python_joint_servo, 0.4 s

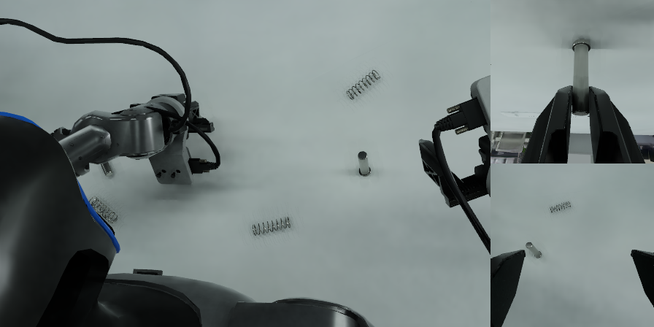R joints 1 -47 -51 -38 25 79 62, 224 -267 187, 70 35 -62, 40 -92 -8, 82. L joints -58 47 -59 -7 70 -25 -64, 326 84 50, 57 1 -82, 0 100 2, 12. Camera -3 -198 708, 34 26 -90, 9 -96 -25
right.servo_j([0.014, -0.822, -0.898, -0.661, 0.438, 1.387, 1.085])
right.gripper.move(0.082)
left.servo_j([-1.009, 0.828, -1.036, -0.121, 1.219, -0.430, -1.123])
left.gripper.move(0.012)

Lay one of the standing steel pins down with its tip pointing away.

left.servo_j([-1.078, 0.868, -0.983, -0.154, 0.854, -0.548, -1.280])
left.gripper.move(0.000)
